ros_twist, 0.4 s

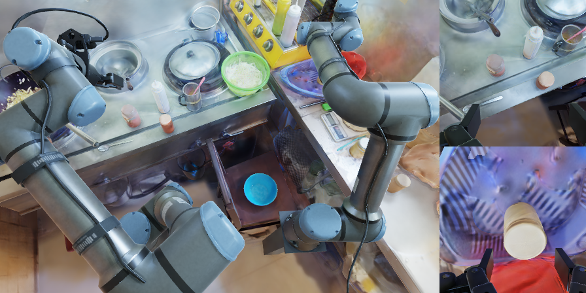R 719 -535 133, 4 -20 -98, 98 21 0, 65. L 388 354 411, 47 -2 -88, -4 -100 1, 88. Camera -134 25 999, 46 -2 -89, -5 -100 -1

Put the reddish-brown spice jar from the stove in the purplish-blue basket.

right_twist: {linear: {x: -0.076, y: 0.254, z: 0.009}, angular: {x: 0.06, y: 0.00, z: -0.10}}
right_gripper: {position: 0.065}
left_twist: {linear: {x: 0.063, y: -0.015, z: 0.167}, angular: {x: 0.00, y: 0.00, z: -0.08}}
left_gripper: {position: 0.088}
